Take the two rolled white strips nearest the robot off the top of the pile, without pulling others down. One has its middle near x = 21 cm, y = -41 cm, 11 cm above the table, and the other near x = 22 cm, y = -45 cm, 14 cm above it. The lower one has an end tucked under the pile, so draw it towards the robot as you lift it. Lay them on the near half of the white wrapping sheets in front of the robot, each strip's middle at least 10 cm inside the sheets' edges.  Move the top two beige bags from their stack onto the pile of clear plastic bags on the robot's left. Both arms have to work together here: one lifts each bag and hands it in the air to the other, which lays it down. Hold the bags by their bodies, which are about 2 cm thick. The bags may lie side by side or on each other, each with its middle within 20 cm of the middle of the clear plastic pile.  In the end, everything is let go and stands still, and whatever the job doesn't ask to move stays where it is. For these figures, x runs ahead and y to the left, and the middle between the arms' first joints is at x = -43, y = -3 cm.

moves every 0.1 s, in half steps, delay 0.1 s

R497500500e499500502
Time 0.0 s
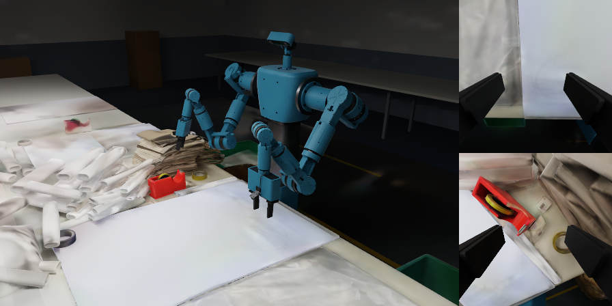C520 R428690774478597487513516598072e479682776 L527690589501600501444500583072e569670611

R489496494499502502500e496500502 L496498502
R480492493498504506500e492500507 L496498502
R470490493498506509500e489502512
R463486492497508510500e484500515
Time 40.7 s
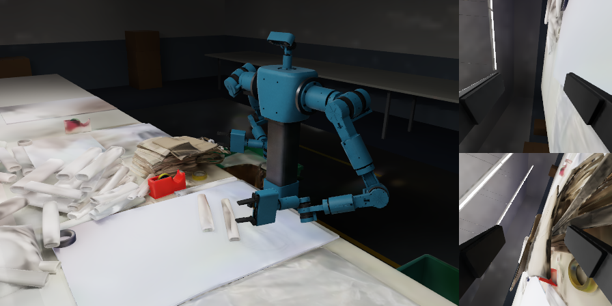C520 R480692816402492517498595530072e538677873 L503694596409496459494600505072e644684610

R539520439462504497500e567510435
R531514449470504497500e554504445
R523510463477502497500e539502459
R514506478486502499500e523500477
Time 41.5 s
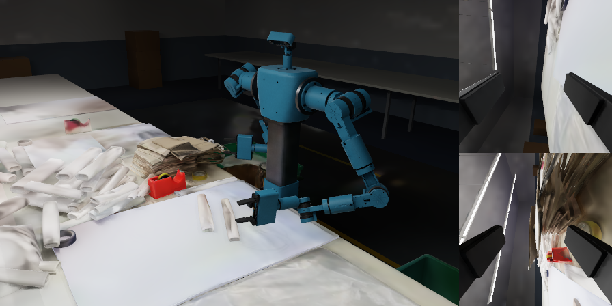C520 R489696802402500521500600500072e552679858 L503694596409496459494600505072e644684610

hold
R463506509e479506511
R392508526e437514533
R377500530e429514537
R435496516e461506518
R486498502
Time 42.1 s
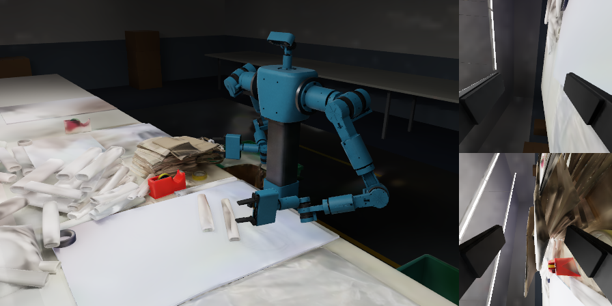C520 R471697807402499522499600499072e544681863 L503694596409496459494600505072e644684610

hold
hold
hold
R499500502502500501460
R499500502500500500460
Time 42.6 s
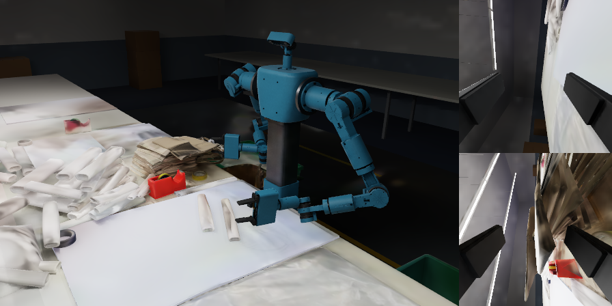C520 R470697807402499522499600499072e543681863 L503694596409496459494600505072e644684610

R497500500500500500460
R499500502500500500460
R500500500500500500471
R500500500500500500485
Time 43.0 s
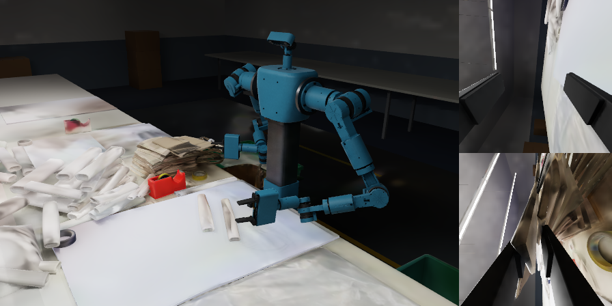C520 R470697807402499522499600499012e543681863 L503694596409496459494600505072e644684610

R500500500500500500492
R500500500500500500492
R500500500500500500492
hold
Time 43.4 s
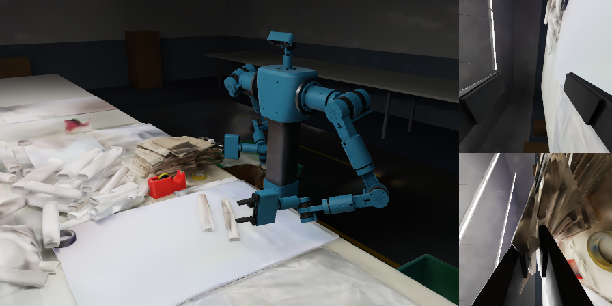C520 R470697807402499522499600499009e543681863 L503694596409496459494600505072e644684610

hold
R498484499505498504492e498498503
R492442494513496512492e493498510
R490394493522496524492e486498515
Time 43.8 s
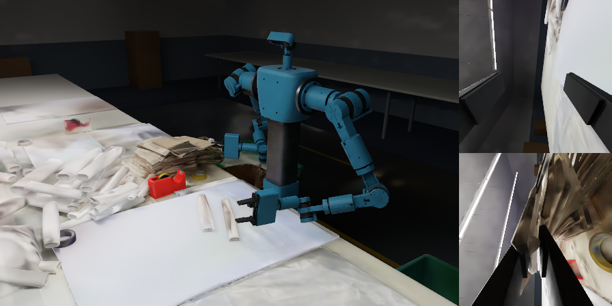C520 R470696807402498521498600501009e543681863 L503694596409496459494600505072e644684610

R495364496529498532492e483496520
R503360502530500533492e481494521
R510382507525504529492e484494518
R510426507516504519492e490498510
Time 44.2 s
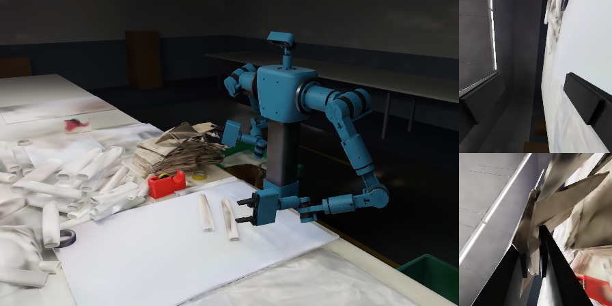C520 R470667806406471517476594524009e540680867 L503694596409496459494600505072e644684610

R505472504505502506492e496498505
R502494501
hold
hold
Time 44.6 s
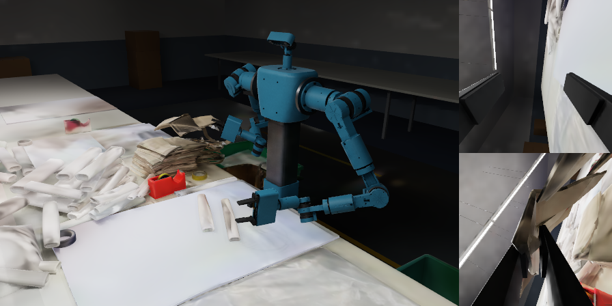C520 R470660807408465517471591528009e539680868 L503694596409496459494600505072e644684610

hold
hold
hold
hold
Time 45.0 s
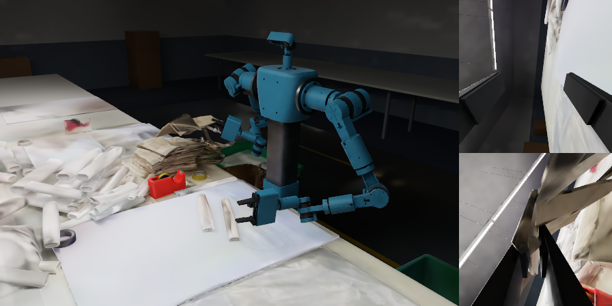C520 R471660807408465517471591528009e539680868 L503694596409496459494600505072e644684610

hold
hold
hold
hold
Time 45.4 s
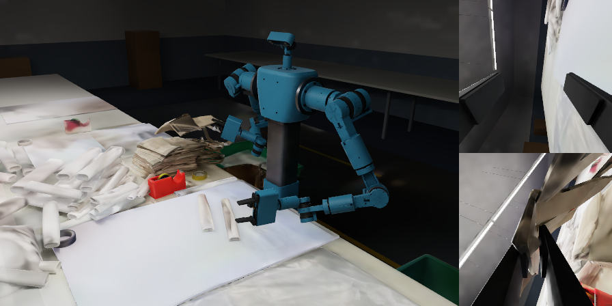C520 R471660807408465517471591528009e539680868 L503694596409496459494600505072e644684610

hold
hold
hold
hold
R493498477499494502492e494510488
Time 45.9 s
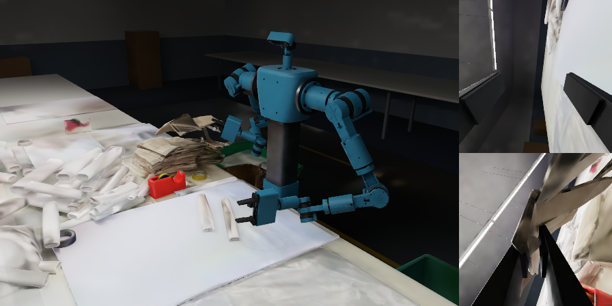C520 R471660807408465517471591528009e538681867 L503694596409496459494600505072e644684610

R474490415494484501492e479532454
R461474353492472501492e466552416
R462452321491464506492e455556398
R474442335491466508492e455546403
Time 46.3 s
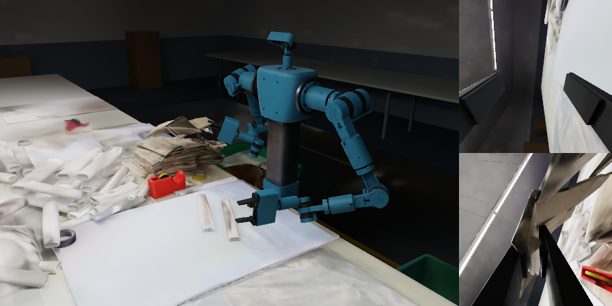C520 R465656785406465503466592521009e534687857 L503694596409496459494600505072e644684610

R488452390494478508492e469528431
R497478458498492503492e487510470
R499496494
hold
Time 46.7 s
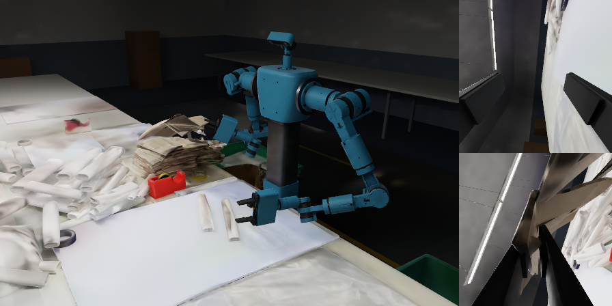C520 R462649766408461491460591513009e528692845 L503694596409496459494600505072e644684610

hold
hold
hold
hold
R494504478500494500492e490504490
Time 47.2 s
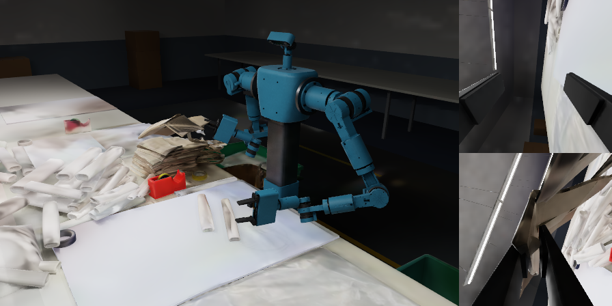C520 R462649766408461491460591513009e527693844 L503694596409496459494600505072e644684610

R481512416502480501492e467514465
R467520345503464502492e438522433
R459524296503454502492e412522408
R459522273503450502492e397516394
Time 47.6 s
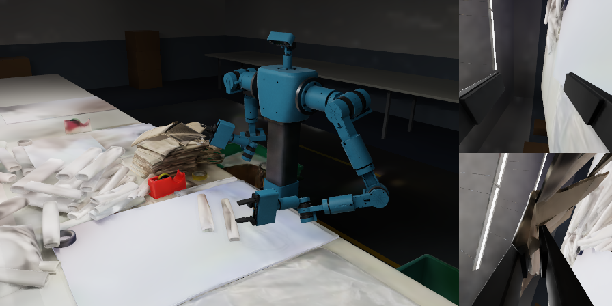C520 R457653742412462473458591507009e519695836 L503694596409496459494600505072e644684610

R462514273504450501492e394504392
R467508299506456499492e402492401
R474502345506466499492e421488422
R483498410504480501492e451488453
